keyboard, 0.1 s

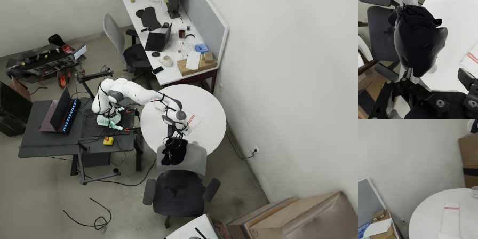R 13 1563 649, 0 100 -1, -1 1 100, 88. Camera 1971, 0 89 45, 100 0 0

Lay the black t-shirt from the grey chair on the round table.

> d2 f1 s3
